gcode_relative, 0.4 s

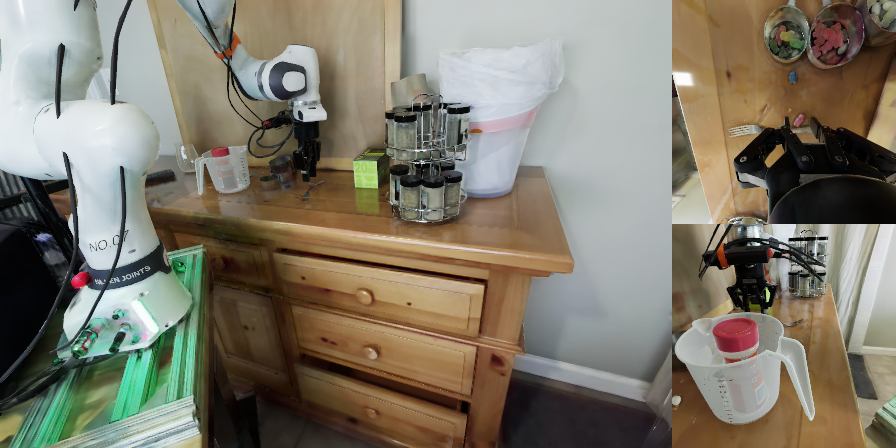R 421 344 33, -6 1 -100, 64 77 -3, 41. Camera 217 -590 350, 25 85 -46, 94 -32 -10

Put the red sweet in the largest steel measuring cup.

G91 G1 X0.4 Y-0.3 Z-9.4 A0.1 B0.0 C0.0 S40.3
